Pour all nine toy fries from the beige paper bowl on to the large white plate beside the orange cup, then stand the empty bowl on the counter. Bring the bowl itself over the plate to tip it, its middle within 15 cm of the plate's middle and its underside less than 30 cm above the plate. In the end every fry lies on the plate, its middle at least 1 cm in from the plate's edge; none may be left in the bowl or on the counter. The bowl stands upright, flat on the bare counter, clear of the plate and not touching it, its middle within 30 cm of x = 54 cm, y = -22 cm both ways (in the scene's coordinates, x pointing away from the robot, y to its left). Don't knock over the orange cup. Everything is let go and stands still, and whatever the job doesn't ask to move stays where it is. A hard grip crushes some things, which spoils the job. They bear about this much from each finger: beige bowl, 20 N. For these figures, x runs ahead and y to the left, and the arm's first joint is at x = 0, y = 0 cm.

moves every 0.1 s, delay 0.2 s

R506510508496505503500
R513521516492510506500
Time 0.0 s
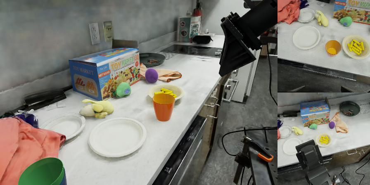C527 R552537357431568525538504592073

R523539524484517508493
R525552526478521509493
R521558527472524512493
R518559525468526514500
R512554523466528517491
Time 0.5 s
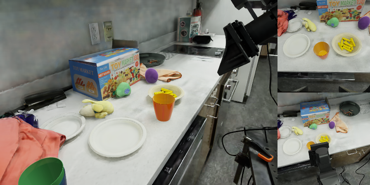C527 R558546371428559536557522579065

R507549520465528518500
R501543517465529519491
R497540517465530520500
R491540517463531519492
R489542518461532519500
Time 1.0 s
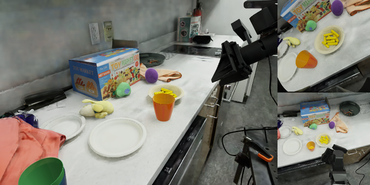C527 R561558384428553544569556545051

R484541522461533519500
R481538525462534518500
R478534526467529514500
R477532525472525511500
R479523522480517507500
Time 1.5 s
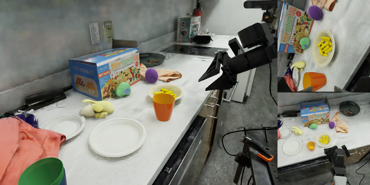C527 R553566395432552552555583489044

R479511519488511504500
R487505514494507502500
R493506508496505501500
R497511504496503499500
R498512502496502499500
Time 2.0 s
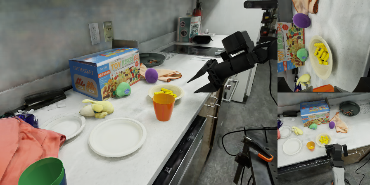C527 R547569401436555553547583470044

R498512502497501499500
R498513502497501498500
R498511501497501498500
R499507500
hold
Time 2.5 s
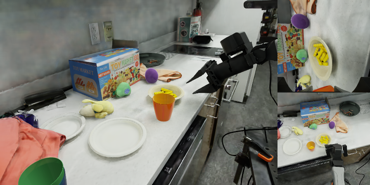C527 R547572402437557553547582467044

hold
hold
R496506505
R492512510
R487520515
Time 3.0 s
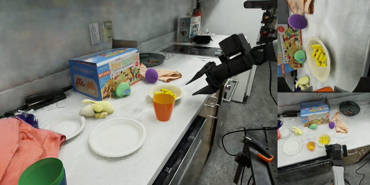C527 R546572402437558553547582467044

R484523516
R483523516
R483520515
R485516513501500501488
R487514512501500501488
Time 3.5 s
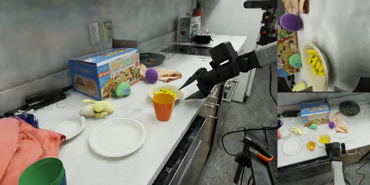C527 R540582408438558552548581466044

R492509507500500500495
R496505504
R498500502
hold
R499501501500500500476
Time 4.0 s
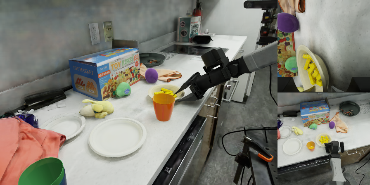C527 R537585411438558552548581466032

R499502500500500500476
R499502500500500500490
hold
hold
hold
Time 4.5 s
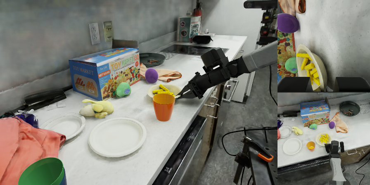C527 R537586411438558552548581466008

hold
hold
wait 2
R500494501501500502500
R500488503503500503500
R500478503504500504500
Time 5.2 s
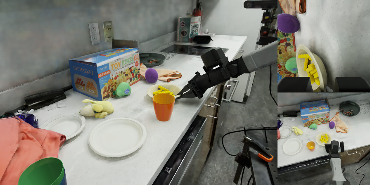C527 R536585412438558553547582467008

R500470503504500504500
R499455502504500504500
R498440502503500504500
R496424498504499503500
R493413494506498503500
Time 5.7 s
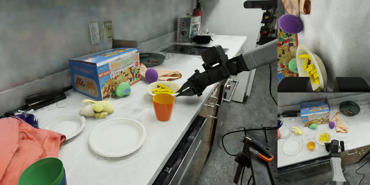C527 R536581413438558552547581466008

R487408485509495501500
R484411478510493498500
R478423468513489494500
R473436463516486491500
R468465458517484488500
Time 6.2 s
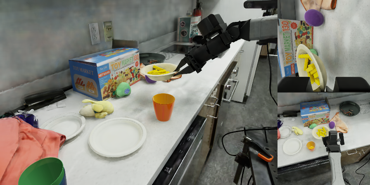C527 R529552406437560550553580471008

R466493457517483486500
R467522459515485483500
R470535462515486483500
R476540469514488486500
R481542475513490488500
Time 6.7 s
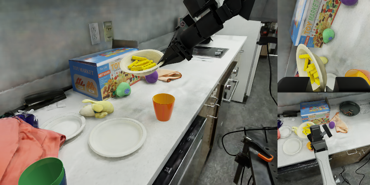C527 R512546385433559545567574501008

R489548482510493488500
R493552487507495488500
R497549490505496489500
R500545492504496490500
R503532496503498493500
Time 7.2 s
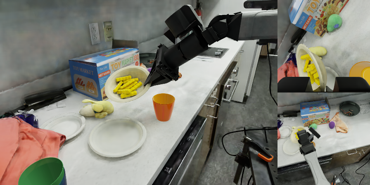C527 R503558375432558545571568519008

R505522498502499494500
R506515500501499495500
R506513500501499496500
R506513500501499496500
R506513500500499496500
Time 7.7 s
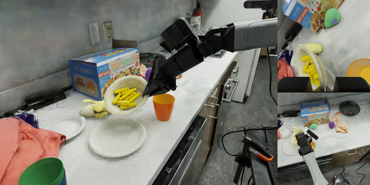C527 R503563374433559546572566521008

R506510499500499496500
R504505500
R503504500
R502503500
hold
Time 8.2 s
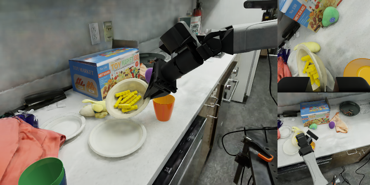C527 R504566374435561545574563523008

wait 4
R501500500504501498500
R501499500509501495500
R503498500514502491500
R503495500517503489500
R501490502520503490500
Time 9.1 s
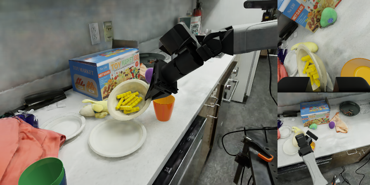C527 R505567373439562549578557526008

R497483506522502492500
R496478507522502493500
R495477507522502493500
R495478505521502493500
R495480504520501493500
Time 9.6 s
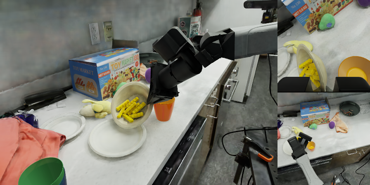C527 R506567372448557563585537537008

R494479502519501493500
R493477500519501494500
R492475498519501494500
R492475497518501495500
R491475497518502495500
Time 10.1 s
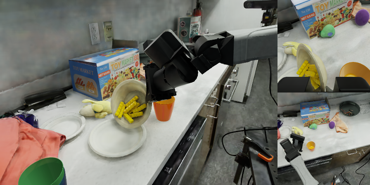C527 R505565370453548574588516545008

R491476496518502495500
R491476495518502495500
R491476494518501494500
R491476493518501494500
R491476492519501493500
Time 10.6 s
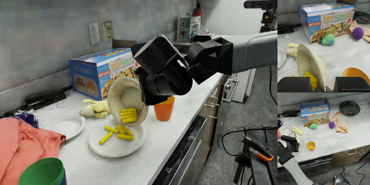C527 R502561367457536583588498547008

R493478492518502493500
R494480492517502492500
R497483496512502494500
R499485500507502497500
R499486502504502500500
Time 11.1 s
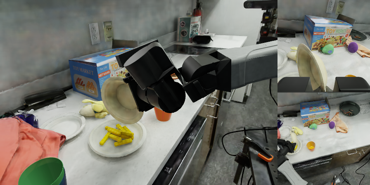C527 R499557362459522588586479546008

R497486501502501503500
R495487501501501504500
R495488501501500504500
R496490500500500504500
R499495500
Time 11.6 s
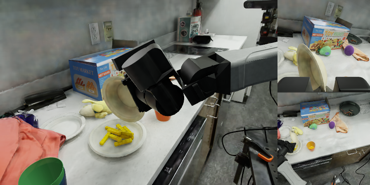C527 R499555363460520589587477544008

R499496500
hold
hold
hold
hold
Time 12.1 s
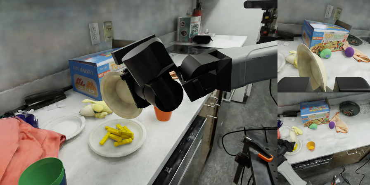C527 R498553363460519589587478544008

R501489501495501505500
R502477502489503510500
R501469503482505521500
R499469508477506530500
R502479515472508535500
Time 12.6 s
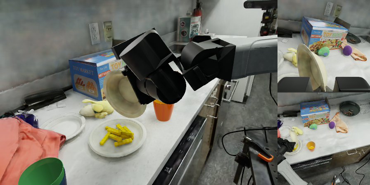C527 R501548362462526589588480544008

R503490518468509536500
R508499521465509537500
R512496523463509540500
R523494527462508541500
R529491529462508541500
